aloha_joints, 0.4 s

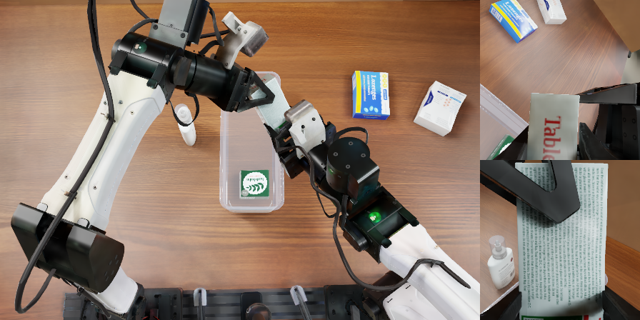R joints 33 60 35 9 0 -9, 312 -49 253, 81 51 -29, 56 -82 13, 49. L joints -22 102 102 -61 47 8, 340 -16 297, 3 -81 -59, -67 -45 58, 28. Camera 31 27 911, 30 0 -95, -2 -100 0
[-0.391, 1.785, 1.782, -1.072, 0.825, 0.134, 0.30, 0.582, 1.055, 0.609, 0.159, 0.008, -0.152, 0.52]

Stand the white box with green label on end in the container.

[-0.483, 1.857, 2.026, -1.239, 0.584, 0.391, 0.25, 0.650, 1.201, 0.418, 0.767, 0.183, -0.086, 0.47]
